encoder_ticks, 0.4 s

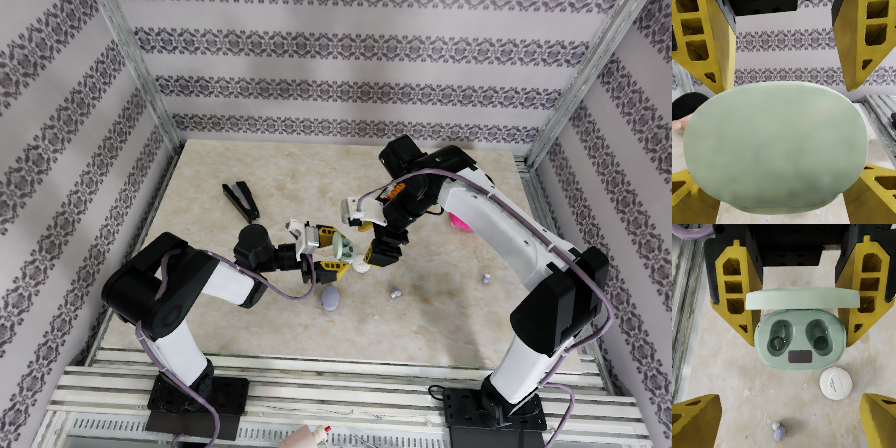R joints 34 102 100 -74 -30 -61, 263 -29 223, -11 52 -85, 99 14 -3, 70. L joints -24 99 27 76 55 -3, 261 18 184, 13 -99 3, -99 -14 -1, 58. Camera -122 17 837, 57 2 -82, 5 -100 1
2430,3207,3182,1201,1708,1359,70,1776,3173,2355,2914,2678,2017,58

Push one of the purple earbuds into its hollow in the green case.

2410,3180,3130,1297,1604,1354,70,1775,3167,2354,2918,2659,2015,51
